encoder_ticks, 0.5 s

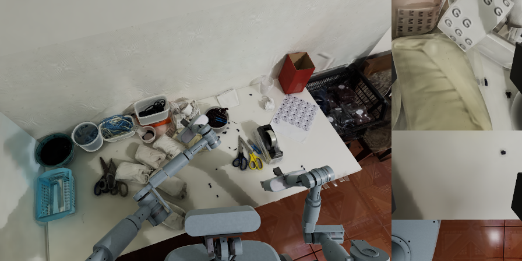R joints 151 -79 -91 -123 21 136 0, 384 -299 148, 30 8 -95, 24 -97 0, 88. L joints -164 -114 141 -51 13 92 -97, 706 75 119, 51 26 -82, 66 -73 17, 88. Camera 61 53 1254, 48 -2 -88, -8 -100 -2
3761,1144,1017,646,2292,3594,2052,88,178,747,3653,1464,2190,3092,942,88

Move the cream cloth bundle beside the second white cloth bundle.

3760,1141,1014,644,2290,3593,2055,88,172,745,3647,1477,2180,3091,946,0
